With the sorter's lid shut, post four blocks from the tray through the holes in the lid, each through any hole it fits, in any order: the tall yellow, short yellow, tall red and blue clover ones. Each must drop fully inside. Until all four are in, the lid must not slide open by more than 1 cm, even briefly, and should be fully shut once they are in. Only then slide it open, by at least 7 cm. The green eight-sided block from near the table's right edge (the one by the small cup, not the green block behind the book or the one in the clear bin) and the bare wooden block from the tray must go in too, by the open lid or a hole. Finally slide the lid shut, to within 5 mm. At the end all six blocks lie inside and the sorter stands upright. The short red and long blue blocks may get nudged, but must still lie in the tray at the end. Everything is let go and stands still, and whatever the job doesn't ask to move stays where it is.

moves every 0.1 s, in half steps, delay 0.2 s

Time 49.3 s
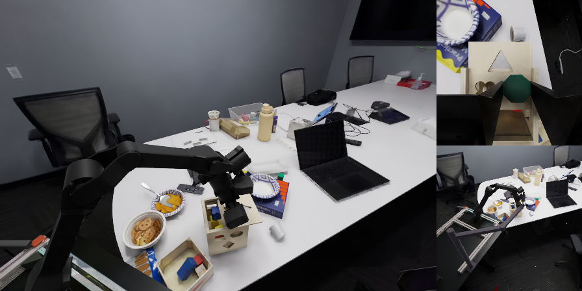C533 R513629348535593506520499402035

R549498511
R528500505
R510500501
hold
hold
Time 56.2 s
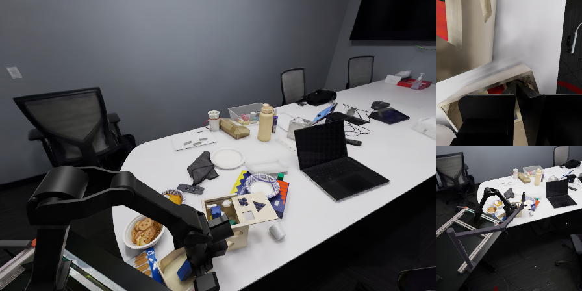C533 R482659318507600506532503405000

R472504475491520507500
R472504475493522507500
R472504475493522505500
R472504475493522505500
R481502484496514504500
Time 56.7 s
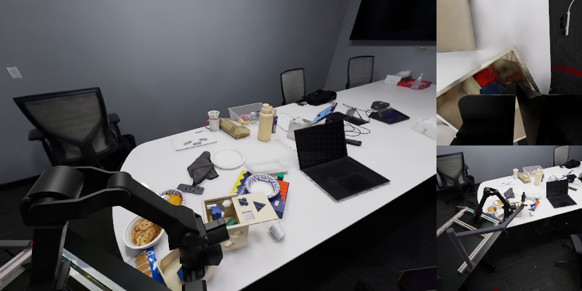C533 R476659313502600497516497401000

R493502493
R496482498
R496460498
R498448500498514498540
R498450500498528496540
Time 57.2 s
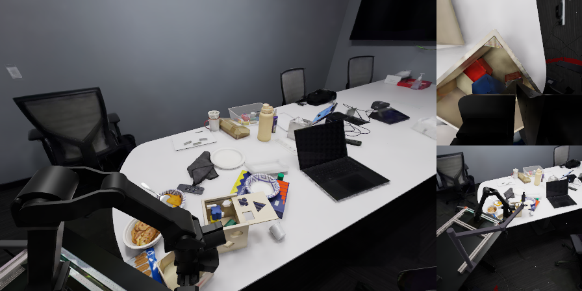C533 R473657310499600495507495400000

R496454500497552492531
R494458497495568489509
R494468497495574487500
R494476497495574487500
R492492497495574487500
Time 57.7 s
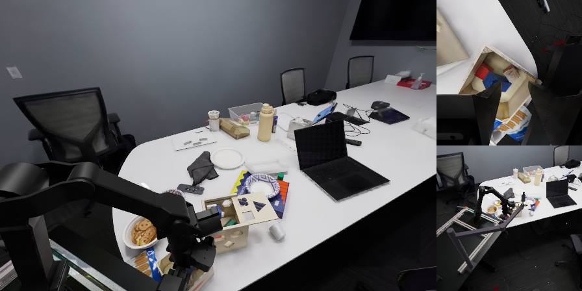C533 R473645310503599490463492407039

R492504497495574487500
R492520495497572490500
R494528497497568490500
R496520498497540494500
R498506498498514498500
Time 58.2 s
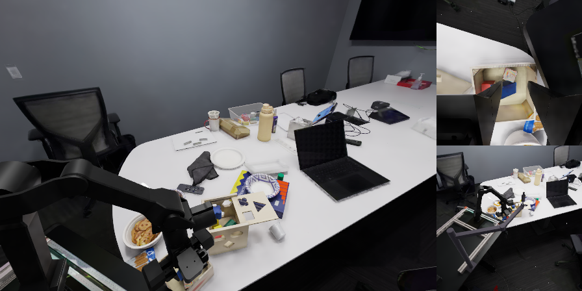C533 R471646309504598483419494442039

hold
hold
hold
hold
R506518505500510500500
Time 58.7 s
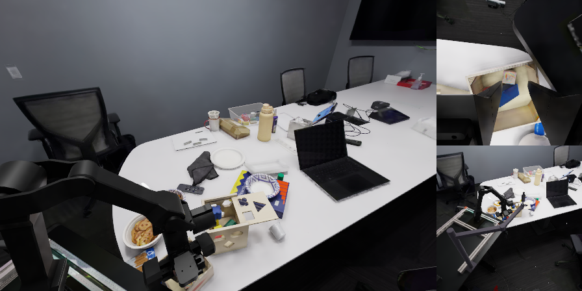C533 R471648309504598481413494452039

R508538505500520502500
R508546505502516502500
R504546502502506500500
R500540500
R498534500
R500526500
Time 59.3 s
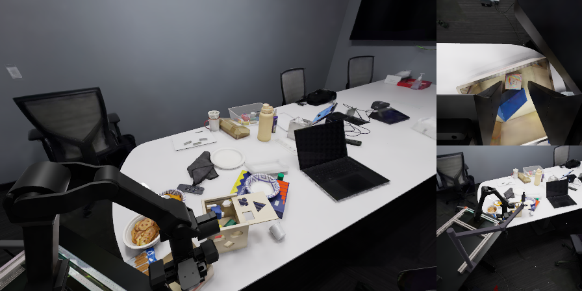C533 R472657309502598481408494460039

R500524496
R500514496
R500506498
R500500500500500502483
R500500500500500502483
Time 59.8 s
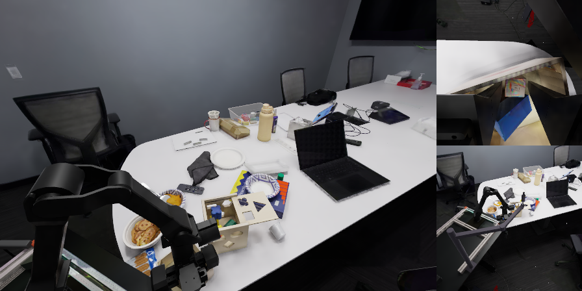C533 R472662309502598481408494460039

R502500500500500500494
hold
hold
hold
R500500500500500500506
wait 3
R498476496
R499454494
R498426496
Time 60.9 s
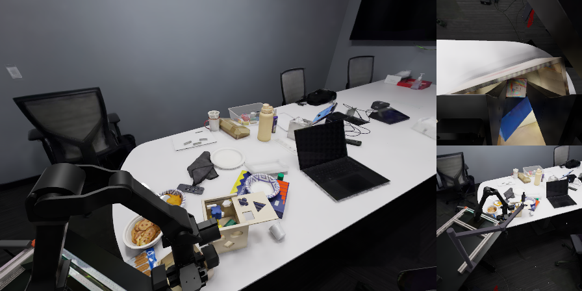C533 R473661309502598481408494460027

R500412500
R516402522500480500500
R530400541502460500500
R546402563506442501500
R555408572506434501500
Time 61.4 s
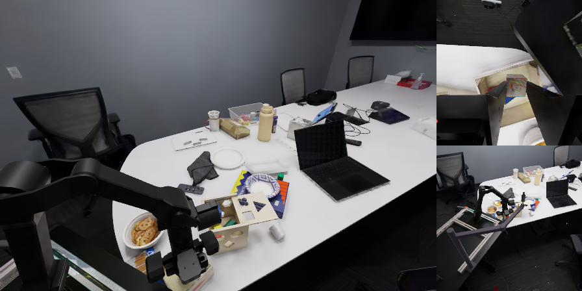C533 R475640312503598482414493449027

R559416580506428501500
R560422584506426501500
R562452586506422503500
R564478587506422503500
R564506589506424503500
